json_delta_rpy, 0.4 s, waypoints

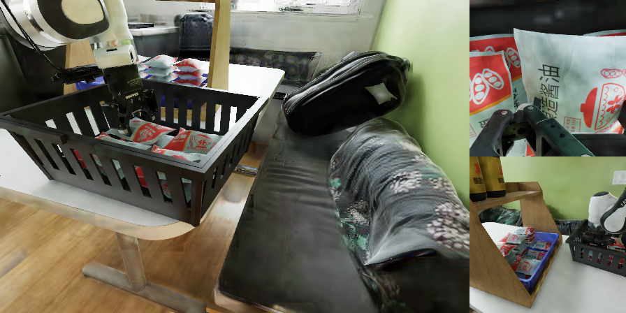R 524 9 44, 5 -16 -99, 97 26 1, 72. Camera 248 -528 323, 67 54 -51, 65 -76 4

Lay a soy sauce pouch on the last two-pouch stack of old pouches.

{"arm": {"position": {"x": -2.1, "y": 0.3, "z": 144.9}, "rotation": {"roll": -0.4, "pitch": 0.2, "yaw": 0.1}, "grip": 0.36}}
